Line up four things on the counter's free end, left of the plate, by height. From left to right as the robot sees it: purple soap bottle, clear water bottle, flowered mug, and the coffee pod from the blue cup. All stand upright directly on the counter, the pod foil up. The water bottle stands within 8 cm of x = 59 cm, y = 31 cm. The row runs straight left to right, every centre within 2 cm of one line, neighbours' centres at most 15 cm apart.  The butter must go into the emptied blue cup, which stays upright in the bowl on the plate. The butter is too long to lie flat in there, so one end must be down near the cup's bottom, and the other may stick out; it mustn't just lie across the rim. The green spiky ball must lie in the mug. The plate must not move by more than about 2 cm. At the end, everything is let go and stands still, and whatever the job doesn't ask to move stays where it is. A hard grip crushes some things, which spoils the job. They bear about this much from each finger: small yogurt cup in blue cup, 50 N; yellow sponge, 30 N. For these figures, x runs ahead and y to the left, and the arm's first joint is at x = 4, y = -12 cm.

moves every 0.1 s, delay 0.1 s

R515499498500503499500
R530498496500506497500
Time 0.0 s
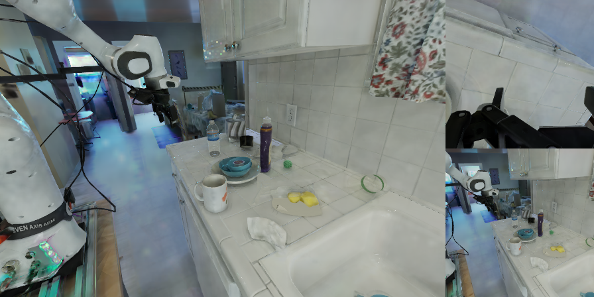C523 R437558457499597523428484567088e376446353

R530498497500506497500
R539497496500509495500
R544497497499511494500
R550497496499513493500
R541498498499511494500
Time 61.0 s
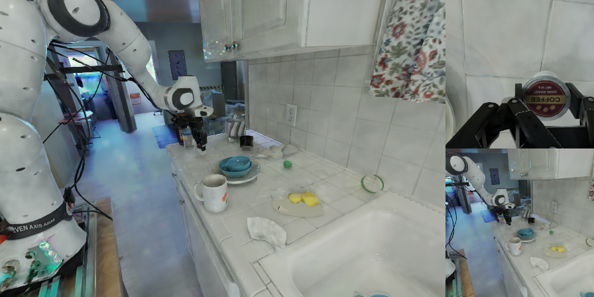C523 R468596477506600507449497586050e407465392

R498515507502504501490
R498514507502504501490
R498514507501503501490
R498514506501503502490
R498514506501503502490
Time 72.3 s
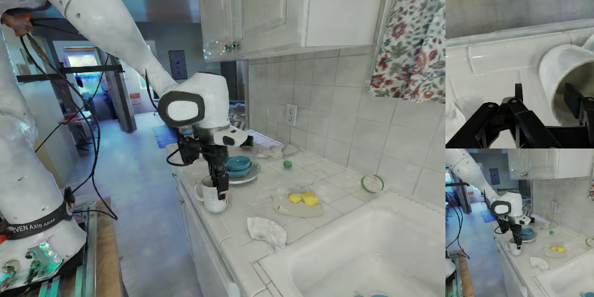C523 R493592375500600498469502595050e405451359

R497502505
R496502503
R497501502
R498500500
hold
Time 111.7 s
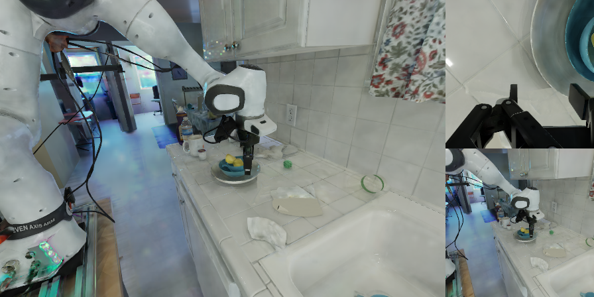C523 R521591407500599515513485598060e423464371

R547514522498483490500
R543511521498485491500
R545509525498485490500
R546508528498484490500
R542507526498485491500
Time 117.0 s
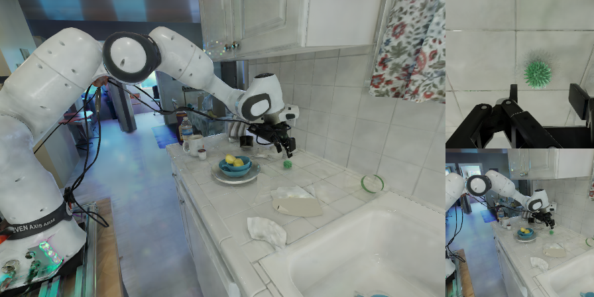C523 R563593441530594515456500590060e442494386

R504512504
R507521506
R509525507
R512528507
R516526508
R518523509
R518519509
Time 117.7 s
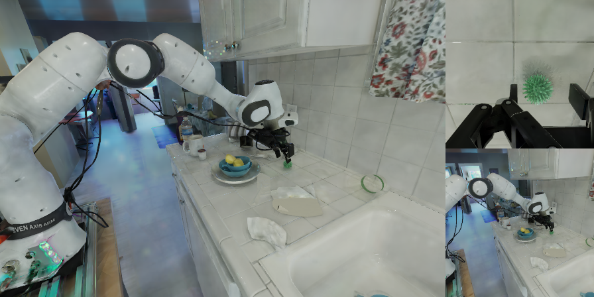C523 R563601441529595514456500590060e443498386

R518516509
R517514508
R516514508
R516514508
R515513508
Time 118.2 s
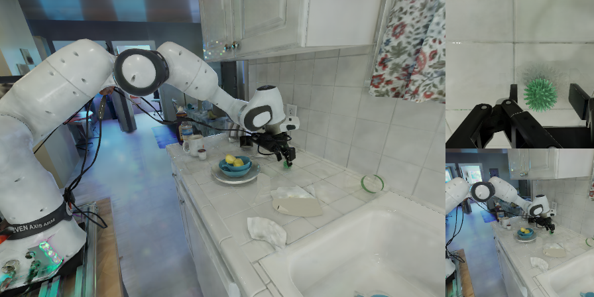C523 R565605442529595514456500590060e445502387

R514510507
R512508507
R511506506
R510505506
R509504506
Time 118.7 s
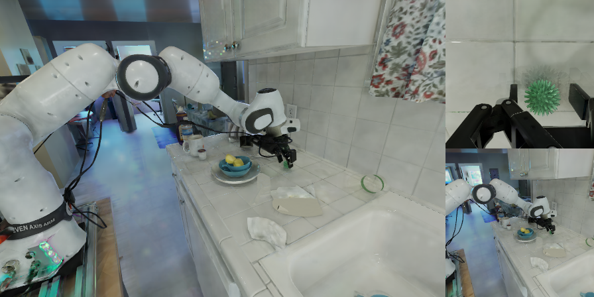C523 R566607443529595514456500590060e446505387

R508501505
R506498504
R504496503
R502496501
R500497500
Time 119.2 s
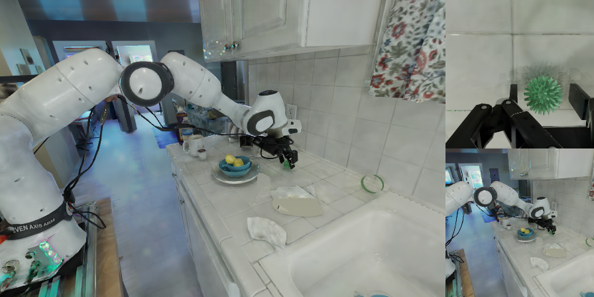C523 R568607444531594515456500590060e447508387

R498499499
R498500499
R497501499
R497501499
R497501499
R497501499
R497501499
R497501499
R498500499
R498499499
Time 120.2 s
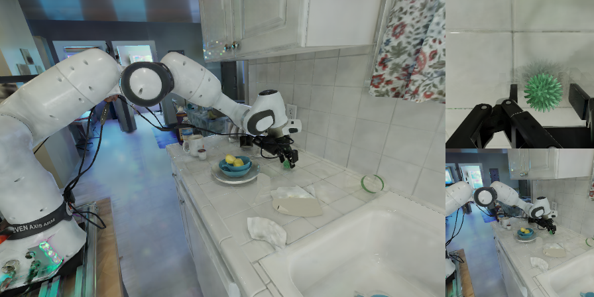C523 R568608444531594515456500590060e447508387

R499499499
R499498499
R499498500
R499498500
R499498500
R499498500500499500460
R499498499500499500460
R499499499500499500460
R499499500500499500460
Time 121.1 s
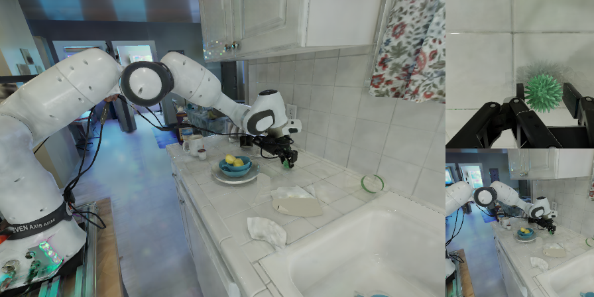C523 R568607444531594515457500590037e447508387

R499500500500499500462
R500500500500499500468
R500500500500499500469
R500500501500500500468
hold
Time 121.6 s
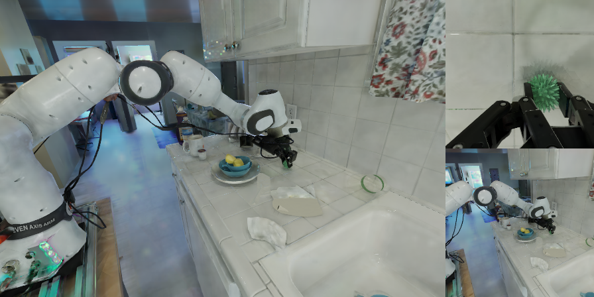C523 R568607444531594515456500590031e446507387

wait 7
R501491500
R501481500
R490468503500502501490
R478460506499503503490
R463465509499505504490
R453473510498506505490
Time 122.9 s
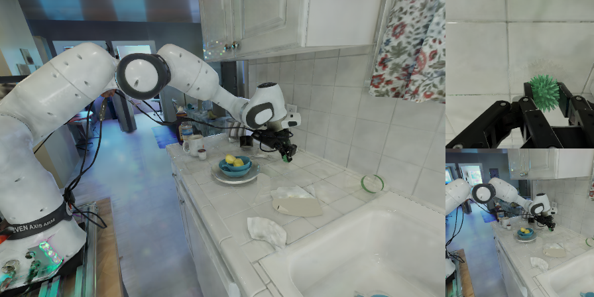C523 R565598447531594516457498590031e444501388

R447482508497507505490
R459491501497506504490
R460494499497507503490
R461495499497507503490
R458494503498508502490
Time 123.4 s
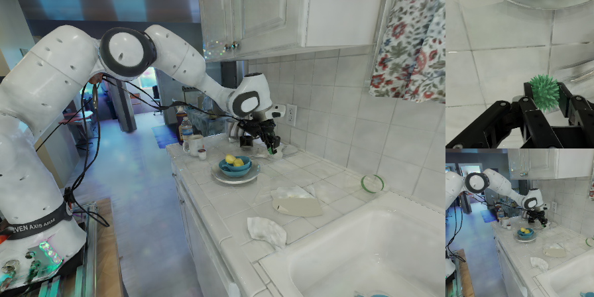C523 R550593452526596514463497593031e436489391

R468494502498506501490
R467492504498507501490
R466490505498507501490
R462489507498508501490
R471491505498506500490
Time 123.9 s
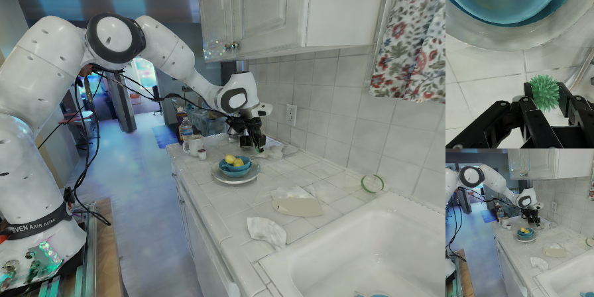C523 R535592457522597512470495595031e429481392

R470488506497507501490
R469486506497508501490
R465484508497509502490
R474486504496507501490
R472483505496507501490
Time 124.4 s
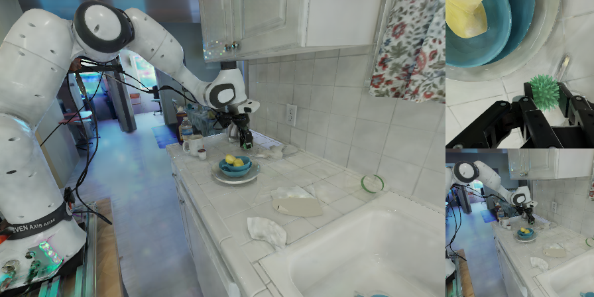C523 R522588463519598510478494597031e422476394

R472481506496507502490
R468479508496508502490
R477483505496506501490
R476481506496507501490
R475481508496508501490
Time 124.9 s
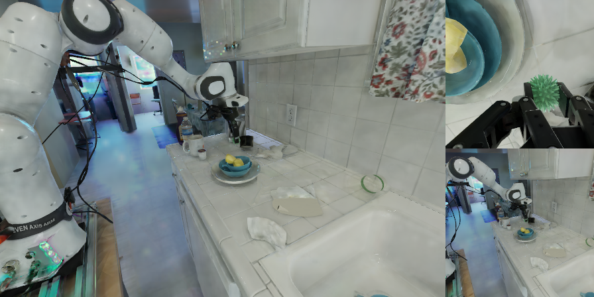C523 R510582468515599508485494599031e415471394

R471478510496509501490
R479482507496506500490
R478481509496507500490
R477480509496507501490
R473479512496509501490
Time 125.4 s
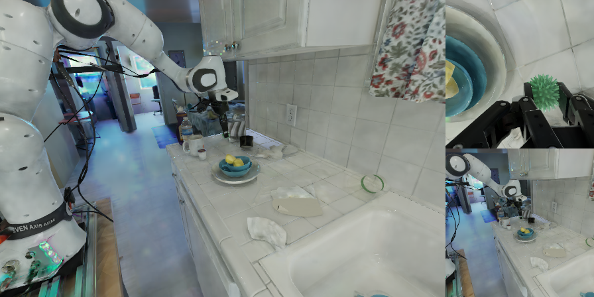C523 R498577473510599506493494600031e410467393

R482482509496507500490
R480482511496507500490
R479483512496507500490
R475482516496508500490
R483485513496506499490
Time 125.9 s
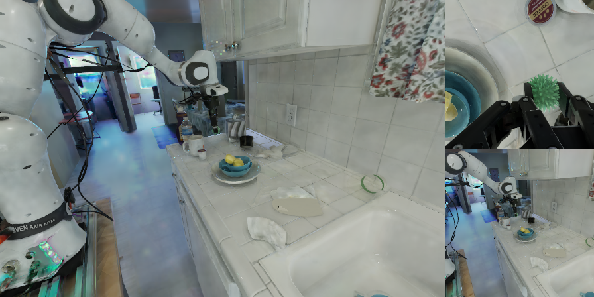C523 R486572479505600504501496600031e406465393

R481485515497506499490
R480486517497507499490
R476485521496508500490
R483488517497506499490
R481490520497506499490
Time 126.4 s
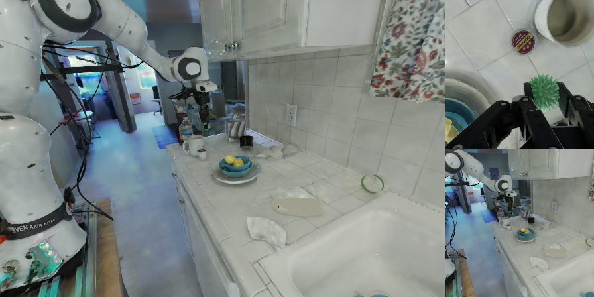C523 R474568485502600503508497600031e402464394

R480493521497506499490
R478494522497507500490
R483495520497506499490
R489502517498505499490
R495508514498504499490
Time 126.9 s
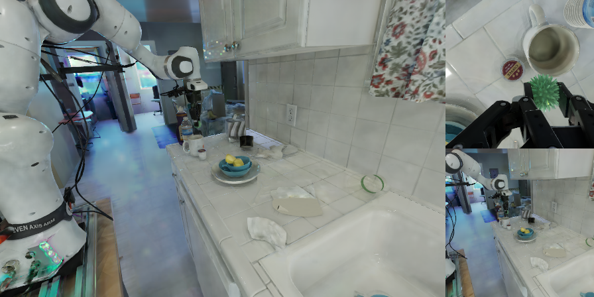C523 R463567491500600502513498599031e400464395

R499512512498504499490
R500514511498504499490
R501513511498504498490
R502511512499504498490
R503509513500503498490
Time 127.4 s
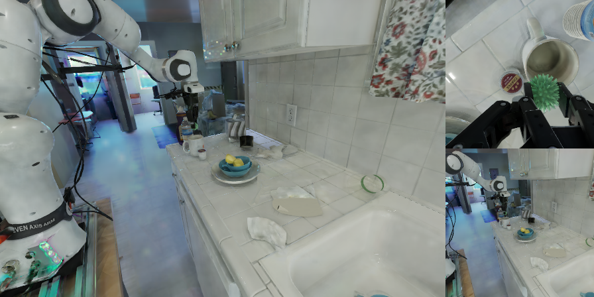C523 R459571492498600500516501599031e399465396

R504509513500503498490
R504509514500503498490
R505508514500503498490
R507506513501503498490
R509504513501503497490
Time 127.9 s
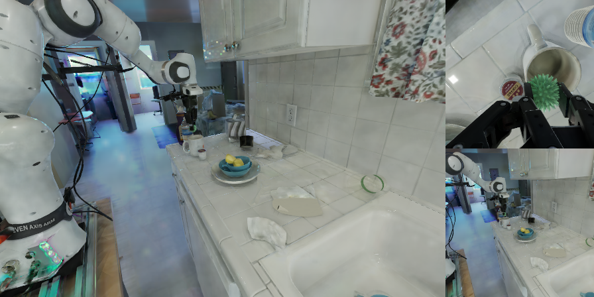C523 R457573493498600499517502599031e399465398

R510503513501502497490
R510502512501502497490
R509502512501502497490
R509503511
R507502508
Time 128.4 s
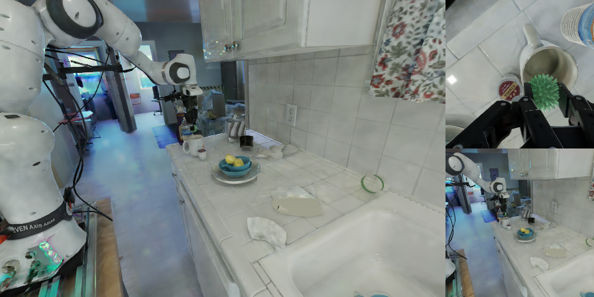C523 R458573495499600500518500598031e399466398

R506502504
R504500501
R503499499
R502498497
R501498496
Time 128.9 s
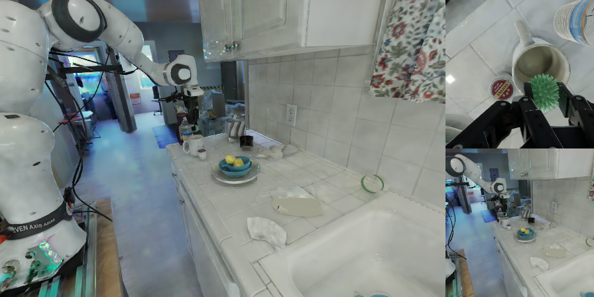C523 R459574497500600500519500598031e400468400

R500499496
R499499497
R498499497
R498499497
R498499497
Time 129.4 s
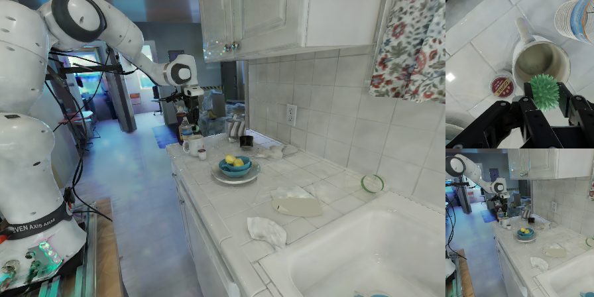C523 R460574497501600500519500598031e400468400

R499499497
R499499497
R498499497
R498499498
R498499498
R498499498
R498499498
R498499498
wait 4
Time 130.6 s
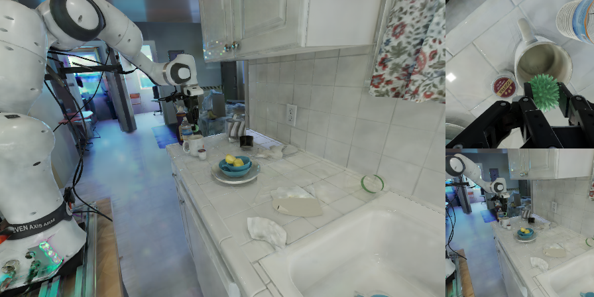C523 R459574496500600499519500598031e399468400

hold
R499513506
R497525511
R498535512
R500541513
R503540512
R504530511
R504524510
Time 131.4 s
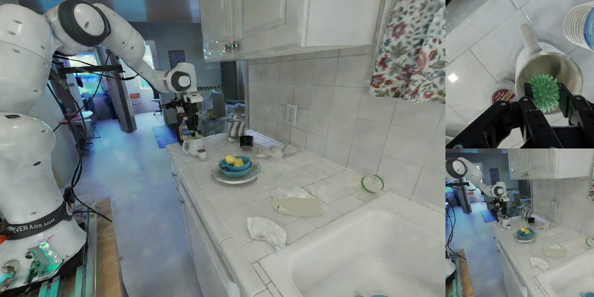C523 R458584496500600497518503598031e400471403

R503520510503501500490
R503518510503501500490
R503518510503501501490
R502518509503501501490
R502518509503501501490
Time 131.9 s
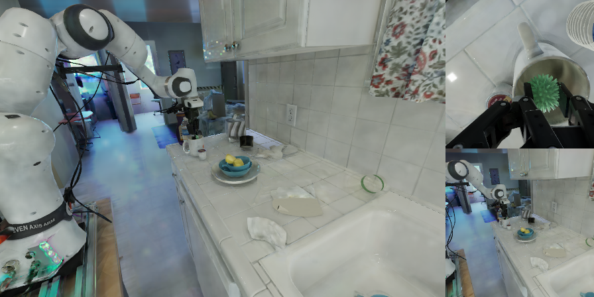C523 R458589497501600497518502598031e401473405

R502519508503501501490
R502518508503501501490
R502515508503501501490
R502511508503501501490
R502508508503501501490
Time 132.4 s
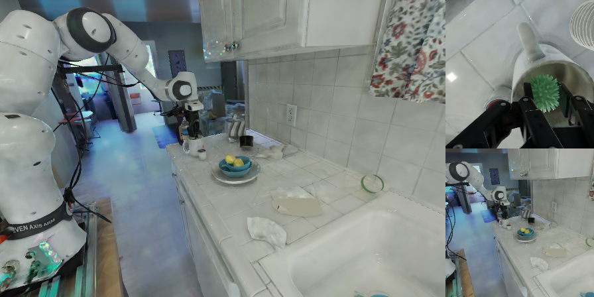C523 R458592497501600497518503598031e401474406

R502507509503501501490
R502507508503501501490
R502507508503501501490
R502507508503501502490
R502505506502501502490
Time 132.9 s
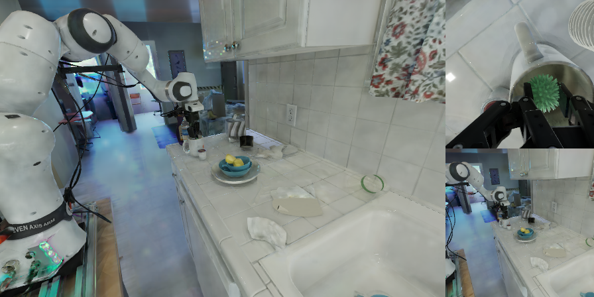C523 R458593498501600498518501598031e401474406

R502503505
R502500504
R501498504
R501498503
hold
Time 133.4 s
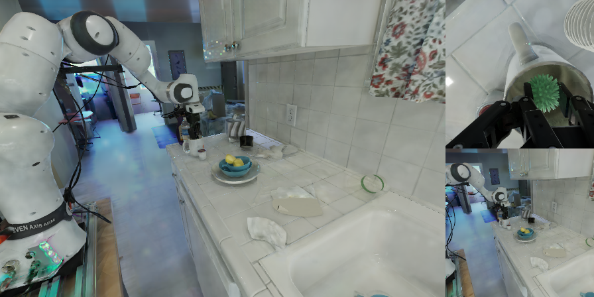C523 R458594499500600500519500598031e402475407

hold
hold
R499500498
R499500498
R499499498
R499499498
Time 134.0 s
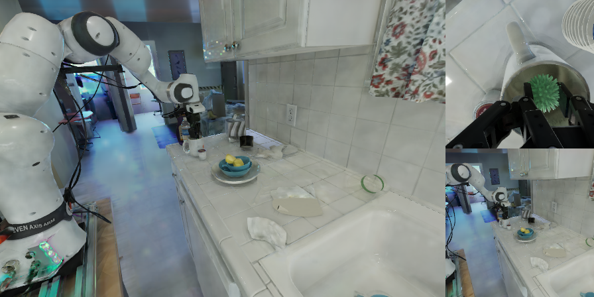C523 R459594499500600500519500598031e402476407

hold
hold
hold
R500499499500500500514
R500499500500500500506
